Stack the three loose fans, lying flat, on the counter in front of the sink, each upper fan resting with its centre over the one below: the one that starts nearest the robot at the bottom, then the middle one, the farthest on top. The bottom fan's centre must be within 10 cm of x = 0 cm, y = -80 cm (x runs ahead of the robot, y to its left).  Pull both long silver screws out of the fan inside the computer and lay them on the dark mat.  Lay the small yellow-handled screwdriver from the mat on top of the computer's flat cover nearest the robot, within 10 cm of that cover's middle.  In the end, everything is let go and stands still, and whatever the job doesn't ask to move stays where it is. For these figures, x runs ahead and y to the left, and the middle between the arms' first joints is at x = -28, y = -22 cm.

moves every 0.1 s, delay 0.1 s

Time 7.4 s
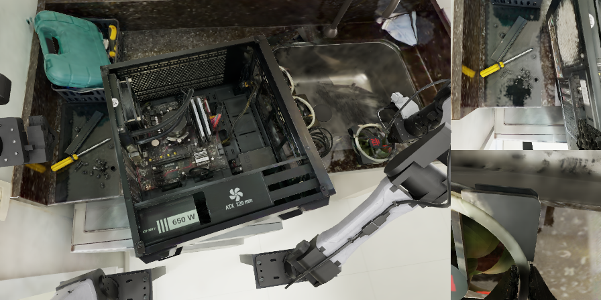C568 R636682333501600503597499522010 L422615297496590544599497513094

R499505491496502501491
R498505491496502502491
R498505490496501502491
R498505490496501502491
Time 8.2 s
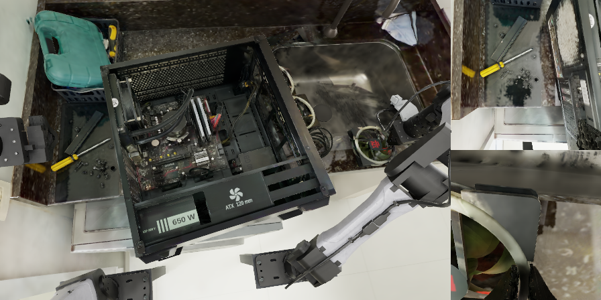C568 R636683331500600500598500521010 L422615297496590544599497513094

R497500498
R499500499
hold
hold
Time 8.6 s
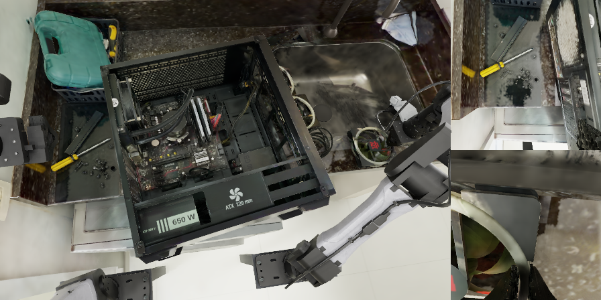C568 R635683330499600499598501520010 L422615297496590544599497513094

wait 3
R500504501501500499491
R499508500
R500508501
R503501505504500497491
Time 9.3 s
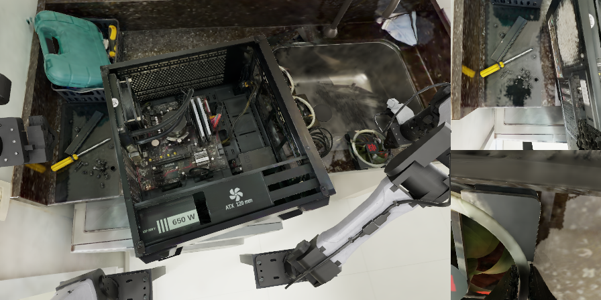C568 R634686329498600497598503520010 L422615297496590544599497513094

R504500506504500497514
R504500506504500497512
R505499506503500497510
R506497507504500496500
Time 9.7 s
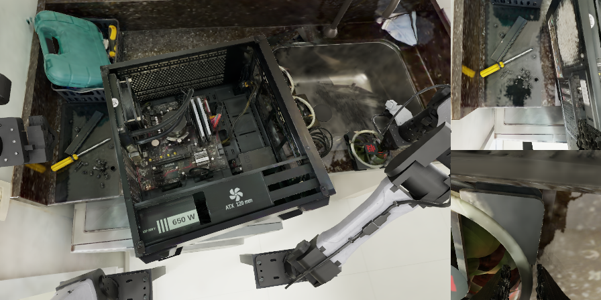C568 R634687329498600497598503520021 L422615297496590544599497513094

R506496506504500497500
R504496505503500497500
R503487504502499498500
R502480503
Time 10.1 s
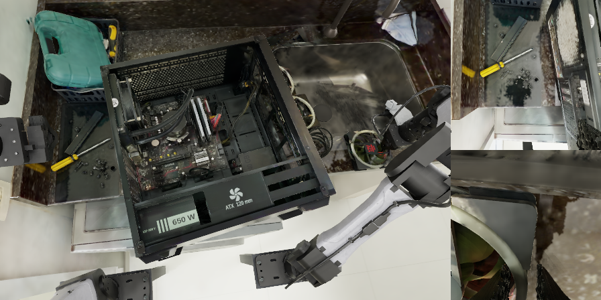C568 R634687329499600498598502520021 L422615297496590544599497513094

R497467506503499499500
R491454509505499500500
R469452516509498504506
R449453523514497508506
R429459530517495513500
